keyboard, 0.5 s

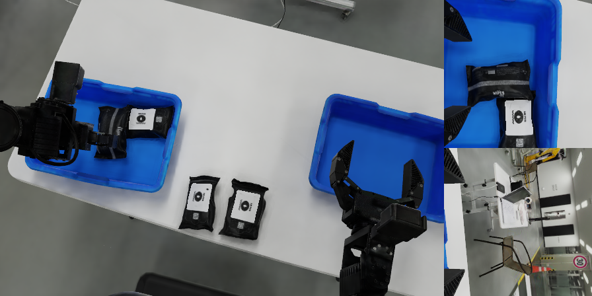R 281 731 237, 27 18 95, 95 9 -29, 103. L -286 903 306, 2 97 26, 99 2 -14, 84. Camera 1013, 0 95 30, 100 0 0

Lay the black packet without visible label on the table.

L> d12 f56 w13 q6
